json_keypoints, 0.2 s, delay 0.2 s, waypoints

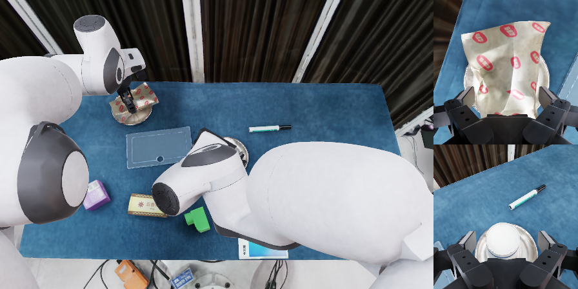R 480 -46 121, 60 -39 -70, -53 -85 1, 85. L 669 274 53, -2 0 -100, -90 -44 2, 85. Camera 181 -11 876, 38 -1 -93, 1 -100 1
{"right": {"points": [408.1, 0.0, 204.7, 508.1, -1.9, 120.1, 452.4, -90.8, 121.3]}, "left": {"points": [671.6, 274.3, 173.1, 622.1, 251.0, 54.1, 716.1, 297.6, 52.2]}}

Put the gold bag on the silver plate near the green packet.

{"right": {"points": [435.6, -8.9, 171.5, 534.9, -11.6, 86.2, 477.3, -99.3, 86.5]}, "left": {"points": [678.6, 276.5, 158.6, 631.4, 253.7, 38.6, 726.3, 298.6, 38.7]}}
